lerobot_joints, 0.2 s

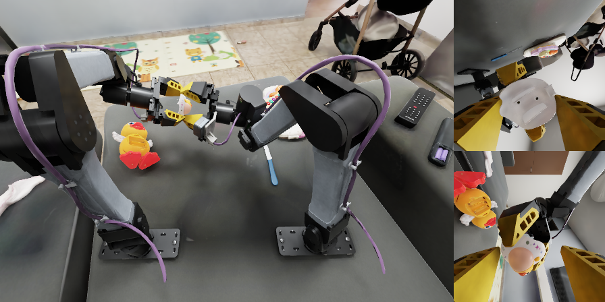R joints 32 113 47 78 -49 -79, 318 117 199, 14 98 13, 1 -13 99, 87. L joints 10 101 75 -66 67 -66, 332 131 189, 14 -91 -38, 94 0 35, 68. Camera -102 14 570, 58 -2 -81, -2 -100 1
{"right_j1.pos": 32.1, "right_j2.pos": 112.8, "right_j3.pos": 46.6, "right_j4.pos": 77.8, "right_j5.pos": -49.4, "right_j6.pos": -79.3, "right_grip.pos": 94, "left_j1.pos": 9.5, "left_j2.pos": 100.6, "left_j3.pos": 75.0, "left_j4.pos": -66.1, "left_j5.pos": 67.4, "left_j6.pos": -65.7, "left_grip.pos": 73}

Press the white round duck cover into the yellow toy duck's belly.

{"right_j1.pos": 32.7, "right_j2.pos": 114.4, "right_j3.pos": 48.0, "right_j4.pos": 75.4, "right_j5.pos": -46.4, "right_j6.pos": -79.2, "right_grip.pos": 94, "left_j1.pos": 9.4, "left_j2.pos": 100.7, "left_j3.pos": 75.0, "left_j4.pos": -66.0, "left_j5.pos": 67.3, "left_j6.pos": -65.9, "left_grip.pos": 67}
